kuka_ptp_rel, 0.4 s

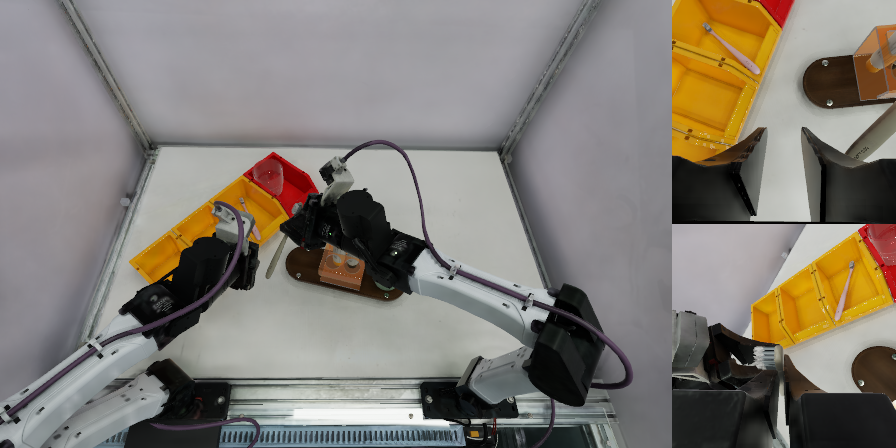R joints 51 85 64 6 -1 39, 278 80 265, 59 77 -26, 52 -60 -61, 5. L joints -37 49 36 -19 -15 -8, 252 168 170, 81 -28 -51, -34 -94 -2, 32. Camera -115 3 862, 55 -3 -83, -1 -100 3

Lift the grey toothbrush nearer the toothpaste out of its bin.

R: PTP_REL {A1 8.61, A2 -0.41, A3 2.66, A4 -7.04, A5 21.46, A6 -4.90}
R: GRIP(0.3)
L: PTP_REL {A1 2.96, A2 22.42, A3 17.02, A4 -9.44, A5 -6.25, A6 -7.99}
L: GRIP(32.1)
